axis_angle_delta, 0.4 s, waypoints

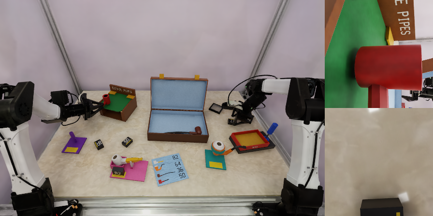R 444 -375 32, 11 33 -94, 97 -25 2, 62. L 465 334 107, 57 -78 -25, 3 -28 96, 14. Camera -172 28 638, 76 -1 -65, -1 -100 1

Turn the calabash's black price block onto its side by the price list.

right position: 0.0 0.1 -1.8; rotation: 0.14 0.99 0.00 2.0; gripper: 6.3
left position: -0.1 0.1 -0.5; rotation: -0.18 -0.13 0.98 0.5; gripper: 0.0
